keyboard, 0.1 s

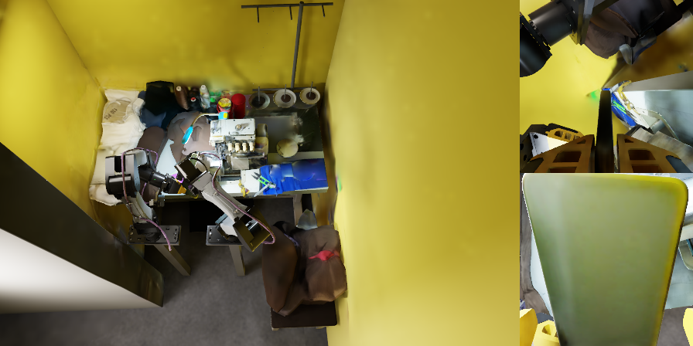R -263 1291 648, -21 79 58, 91 37 -18, 91. L -320 1338 604, 87 42 -24, -22 79 57, 10. Camera 1421, -1 89 45, 100 1 0

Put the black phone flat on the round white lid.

R> a1 f3 w2 L> x10
